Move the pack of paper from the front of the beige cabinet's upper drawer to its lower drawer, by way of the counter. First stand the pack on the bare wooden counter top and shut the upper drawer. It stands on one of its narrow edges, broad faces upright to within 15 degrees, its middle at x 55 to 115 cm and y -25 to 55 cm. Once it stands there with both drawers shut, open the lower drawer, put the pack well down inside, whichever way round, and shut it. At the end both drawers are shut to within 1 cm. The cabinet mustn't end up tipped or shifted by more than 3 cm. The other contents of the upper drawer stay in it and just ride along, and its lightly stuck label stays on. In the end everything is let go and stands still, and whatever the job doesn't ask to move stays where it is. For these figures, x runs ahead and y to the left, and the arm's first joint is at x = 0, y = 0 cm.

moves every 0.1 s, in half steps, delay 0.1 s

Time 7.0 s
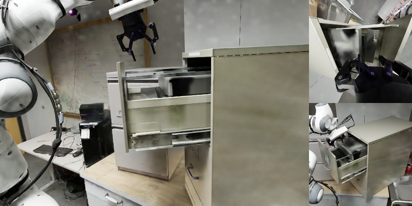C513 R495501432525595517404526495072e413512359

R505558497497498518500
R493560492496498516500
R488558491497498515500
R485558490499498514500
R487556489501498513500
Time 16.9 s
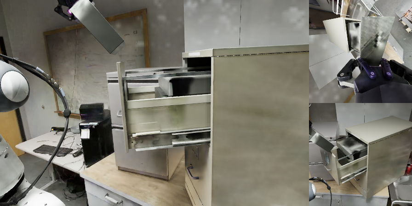C513 R448464434562574527425566491056e400512357

R434516522498502489490
R436528525498502492490
R432538530496502493490
R446534526497502495490
R454548533498498497490
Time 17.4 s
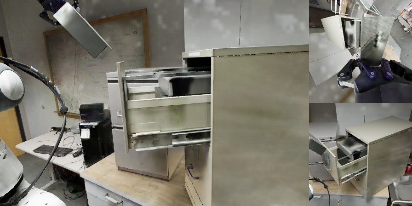C513 R434467436561574527425566490056e397512355

R463560540497494499490
R462574547498492504490
R474562543498492501490
R484568544499492503490
R490576547498490504490
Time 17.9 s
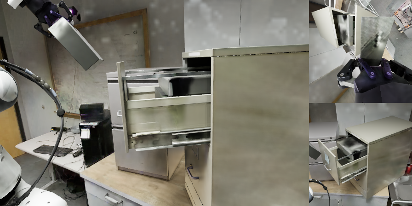C513 R425477442556578528423562484056e396513351

R492586551497488506490
R494574542499490505490
R494576542499490505490
R493580543500490507490
R489588545501488509490
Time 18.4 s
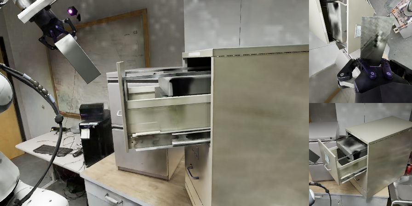C513 R422490449549582529421556475056e397514346

R491574537501490506490
R491578537500490507490
R491582537501490509490
R489590541500488512490
R492574535501490509490
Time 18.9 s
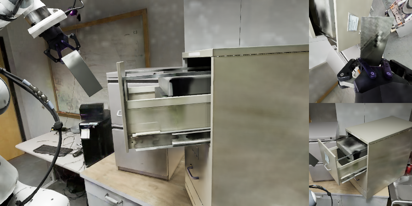C513 R419503457540586531419549467056e398514343

R492578535498490508490
R492580535499488510490
R490588538497486511490
R493572532499488510490
R493574532498488508490
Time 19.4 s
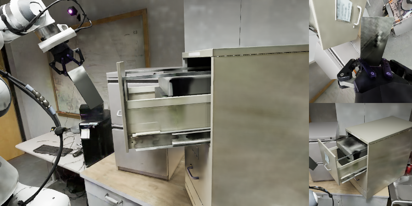C513 R417517464532590531418542460056e400514341

R492578535499486510490
R491586540499486510490
R493572532499488510490
R493576532498488508490
R492578535497488511490
